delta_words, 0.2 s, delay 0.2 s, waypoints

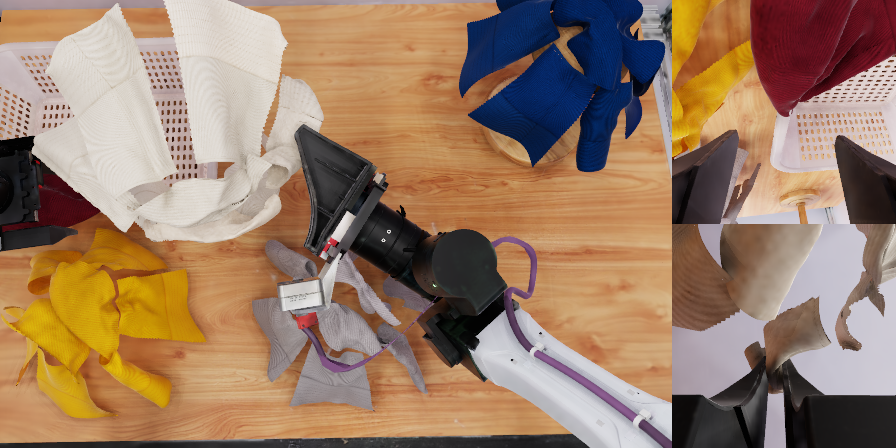R -34 503 230, -84 -22 50, 10 -96 -25, 11. L -347 660 223, -2 99 15, -16 -15 97, 73. Camera 823, 0 96 28, 100 0 0

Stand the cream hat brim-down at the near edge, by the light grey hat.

R right 86 down 20 near 92 tipnear 29 cw 33 tipleft 20 close 11 L tipaway 0 open 1
